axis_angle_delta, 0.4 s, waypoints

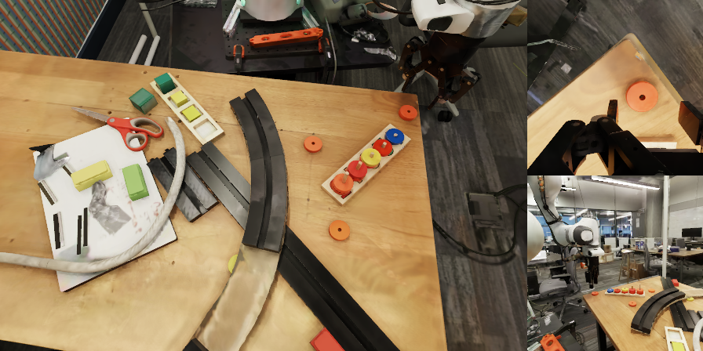R 395 280 58, 0 2 -100, 78 63 1, 56. Camera 805 -63 535, -45 3 -89, 5 100 0

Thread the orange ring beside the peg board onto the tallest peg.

position: 0.3 -0.3 -4.4; rotation: -0.98 -0.18 0.10 1.1; gripper: 5.6
